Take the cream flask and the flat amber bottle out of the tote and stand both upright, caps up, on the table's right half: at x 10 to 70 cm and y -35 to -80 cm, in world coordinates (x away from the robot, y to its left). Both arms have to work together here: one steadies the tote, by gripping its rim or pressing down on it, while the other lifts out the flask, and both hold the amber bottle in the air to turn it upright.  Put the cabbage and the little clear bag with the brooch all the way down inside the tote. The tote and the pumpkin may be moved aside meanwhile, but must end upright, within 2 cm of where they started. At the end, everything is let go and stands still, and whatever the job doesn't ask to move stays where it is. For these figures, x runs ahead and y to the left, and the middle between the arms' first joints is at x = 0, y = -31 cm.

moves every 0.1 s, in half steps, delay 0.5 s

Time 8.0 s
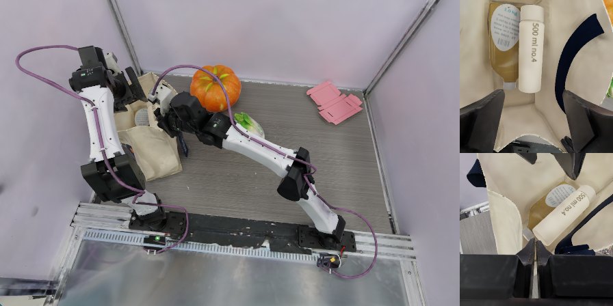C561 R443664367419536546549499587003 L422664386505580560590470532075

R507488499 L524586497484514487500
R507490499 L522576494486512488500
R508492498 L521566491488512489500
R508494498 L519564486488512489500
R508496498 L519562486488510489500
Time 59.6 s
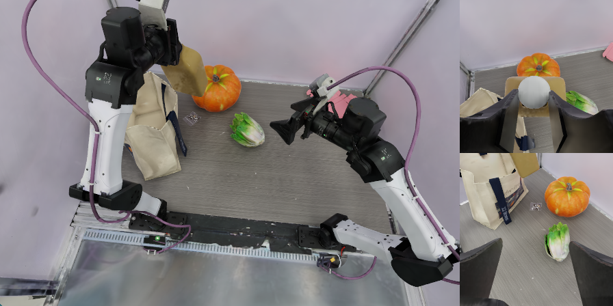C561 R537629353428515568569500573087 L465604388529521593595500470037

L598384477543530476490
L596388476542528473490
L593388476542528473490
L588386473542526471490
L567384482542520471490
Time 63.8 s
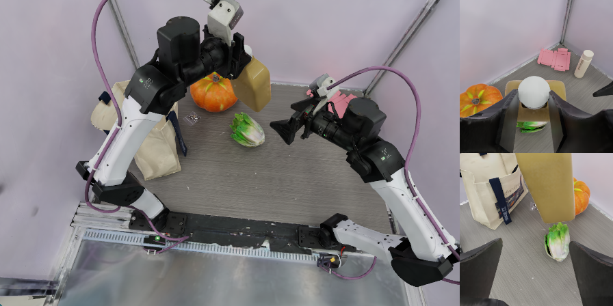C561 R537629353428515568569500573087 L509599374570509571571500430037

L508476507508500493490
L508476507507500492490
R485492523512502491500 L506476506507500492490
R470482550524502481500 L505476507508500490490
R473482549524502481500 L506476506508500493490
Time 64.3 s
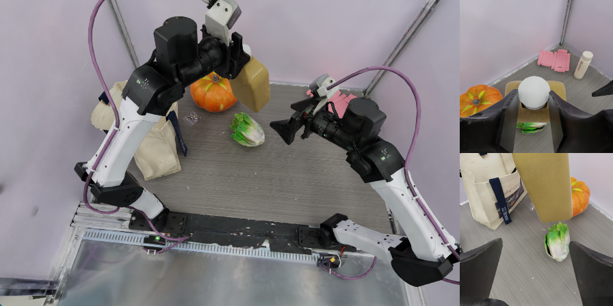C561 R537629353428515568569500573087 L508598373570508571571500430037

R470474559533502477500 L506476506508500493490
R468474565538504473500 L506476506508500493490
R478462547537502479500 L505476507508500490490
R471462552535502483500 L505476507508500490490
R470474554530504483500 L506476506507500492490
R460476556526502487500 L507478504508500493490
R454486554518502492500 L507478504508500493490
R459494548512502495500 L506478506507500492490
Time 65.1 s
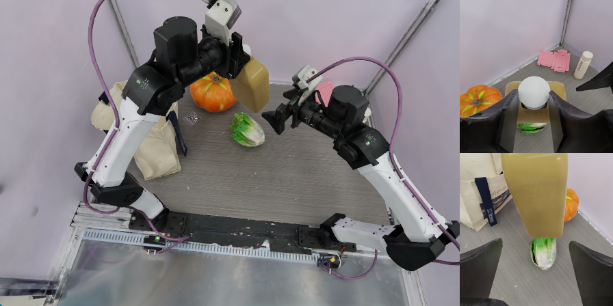C561 R531628362430515570568483572087 L508598373570508571571500430037

R466490541510502499500 L505478507507500492490
R470488538509504500500 L510478503505502491490
R479486530509504500500 L515478494504506489490
R481484526511504501500 L517476491504508489490
R485484519509504500500 L511474492506506490490
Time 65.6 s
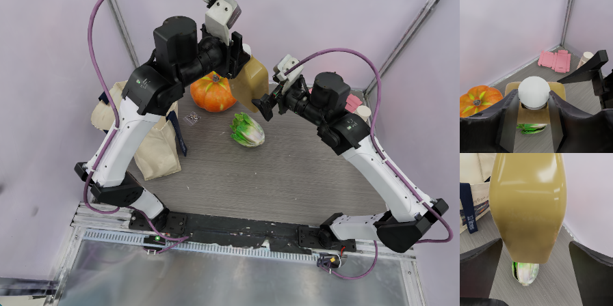C561 R524626372431513571565470569087 L508597374569508572572501431037

R486480517510504503500 L504476497507502492490
R485484519508504502500 L499476502508500493490
R487488520508502502500 L498476503508498493490
R487488520506502501500 L498478503508498493490
R489488517507502499500 L498478503508498493490
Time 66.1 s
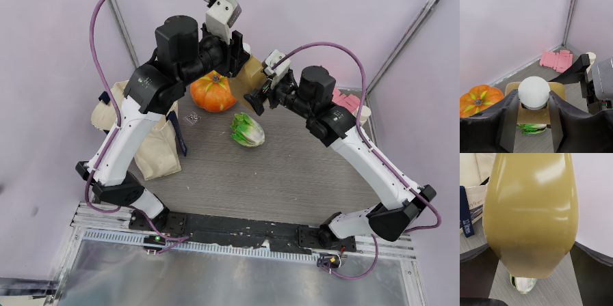C561 R519627377431514571565469569087 L509598375569508572572500431037

R493486512507502499500 L498478503508498493490
R496488507507504499500 L498478503507498495490
R497488505506504501500 L498480503507498495490
R499488506506504501500 L498480503507498495490
R497488505506502501460 L498480503507498495490
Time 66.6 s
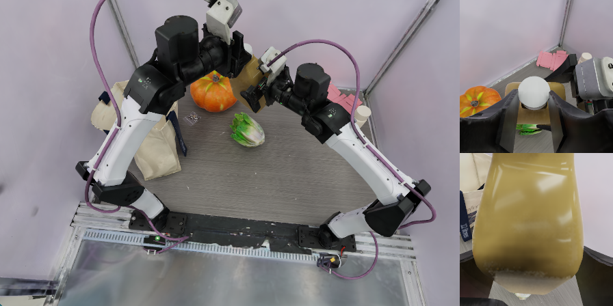C561 R517627380431513571565468569087 L509597374570507571571499430037

R500488504506502501460 L498480503507498495490
R503488506506504501460 L498482503507498495490
R505492507504504500460 L499486502505498496490
R506492506504502500460 L499488502505498496490
R504494505503502499460 L500488500
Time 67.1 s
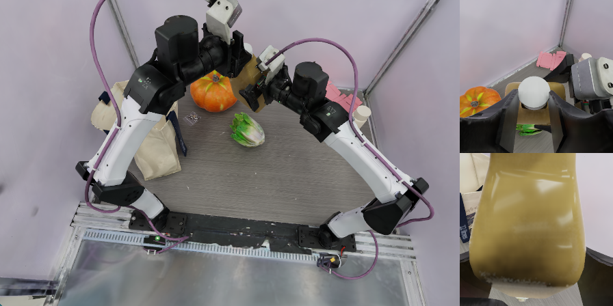C561 R516627380431513571565468569083 L509597374570507571571499430037

R504496505 L500490500
R502496501 L500490500
L500492500
L500492500
L500494500
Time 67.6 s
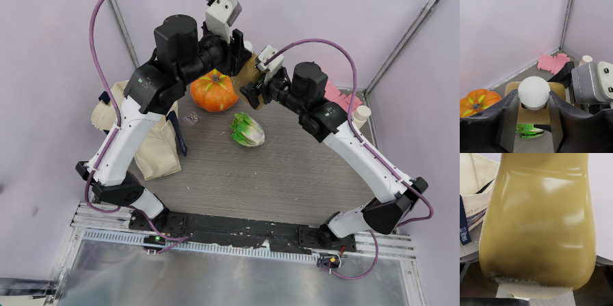C561 R515626381431511571565467568073 L509596374570505571571500430037

L499494502
L500494500
L500494500
L500494500
R493502492492500507490 L502492501
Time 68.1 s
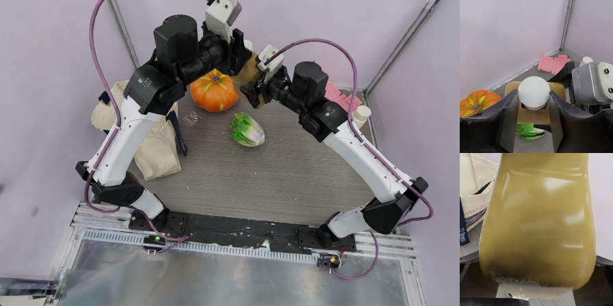C561 R516625381431511572565467568073 L509595374570504571571500430037

R485502485485500515490 L503490504
R480504478479500521490 L503490504
R478504474474502527490 L504488505
R480502478476502523490 L504488505
R480502478476500523490 L506486506
R482500479477500524490 L506486506
R482500479476500523490 L508486507
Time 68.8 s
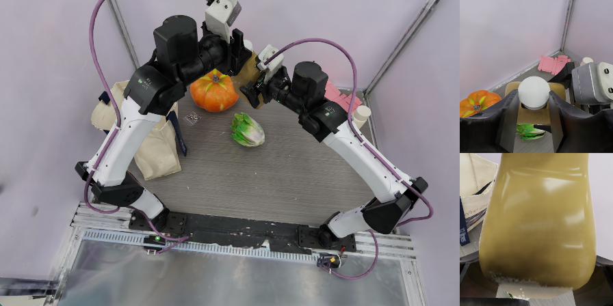C561 R515625381431511572566468568073 L509595374570504572572500430037

R481502476475500525490 L510486508
R483502477474500527490 L511486509
R483504477472502526490 L513488510
R486506481476502523490 L513490510
R489504483479502518490 L511490509
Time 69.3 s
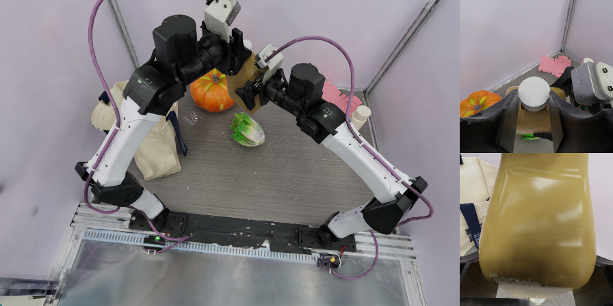C561 R512626378430511571568479570073 L509595374569504572572500431037

R493504487482500515490 L511490509
R495504488486500513490 L511490509
R497506489487500511490 L511492509
R497506489488500509490 L508492507
R497506489489498508490 L506494506
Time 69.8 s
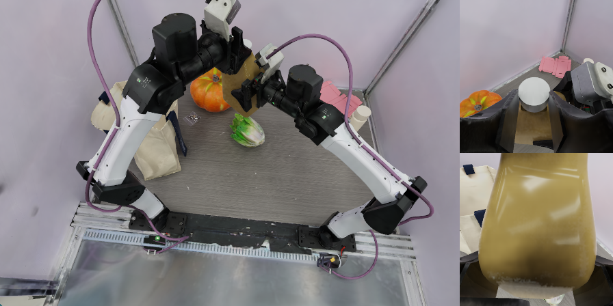C561 R510626376430511570570490571073 L509594374569504572572500431037

R497506489492498507490 L503494502
R496506491494498503490 L502494501
R498506492495498502490 L502492501
R499506493 L500492500
R501506494 L500492500
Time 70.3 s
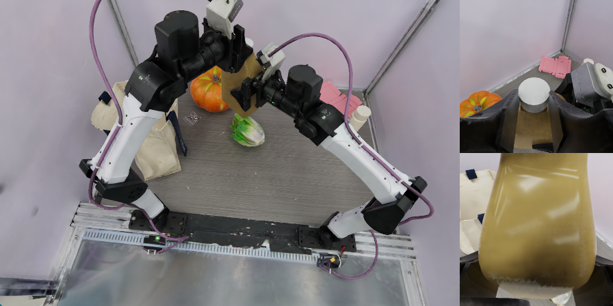C561 R510625375430511571571496570073 L510594375569504572572500431037

R500504496 L500492500
R500504496 L500492500
R499504497 L500492500
R501504498 L501492498
R500504500 L501492498
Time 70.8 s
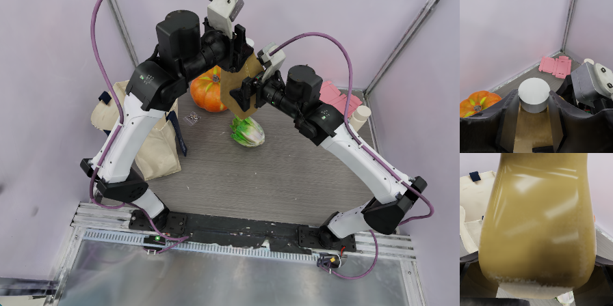C561 R509625375430511571571500570073 L510594376569504572572500431037

R500504500 L501492498
R500504500 L500492500
R500504500 L500492500
R500504500 L500492500
R500504500 L500492500
R500504500 L499492502
R500504500 L499492502
R500504500 L499492502
R499504502 L500492500
R499504502 L500492500503502499529
R499504502 L500492500503500499529
R499504502 L500492500503500499528
R495472504510498508490 L503534502492500510500
R491416509525498521490 L514586517477498524500
R491380509534498530490 L525610530472498530500
R491378509535498531490 L526614531469500531500
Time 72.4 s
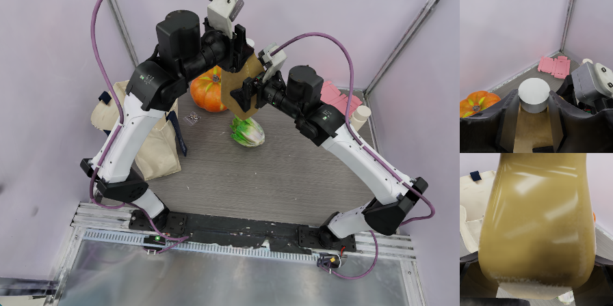C561 R510628374430514570571500570073 L510591375570501572572499430049

R493382508534498530490 L506606510472498530500
R494388506531498526490 L478584481476500523500
R495398504528500524490 L450554447484500516500
R498412503524500523490 L424522423491500509500
R505452498518500517490 L426502427495498504500
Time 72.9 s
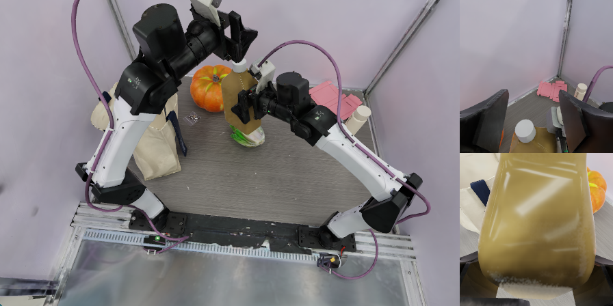C561 R510641373433531567571501570073 L508580373569486571571499430065

R511496492510500510490 L441506446495496504500
R515538490 L458530472489494508500
R515576490 L473556492483490514500
R528602511492508493490 L475564500481488514500
R541610534490516492490 L471556498483486511500
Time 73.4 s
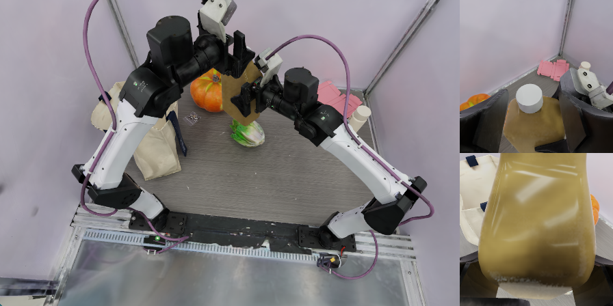C561 R510630373430517569570500571073 L506591371570499571571500430065

R557608550492522493490 L463548496483484509500
R545584546494520494490 L464534491487488507500
R548574545497520498490 L467536498485486506500
R552568543498520499490 L470546504484482505500
R561578543498522499490 L474556510481480505500
